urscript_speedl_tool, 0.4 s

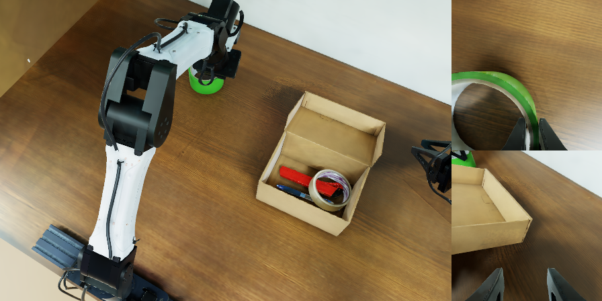R 412 709 382, -55 37 75, 83 14 54, 33. L -12 761 630, 11 92 37, 96 0 -29, 10. Camera 811, 0 88 47, 100 0 0

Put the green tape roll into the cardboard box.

speedl(in_tool([0.000, 0.000, 0.000, 0.00, 0.00, 0.00]), a=5) # right
rq_move(167) # right
speedl(in_tool([-0.100, 0.099, -0.209, 0.06, -0.01, -0.15]), a=5) # left
rq_move(255) # left
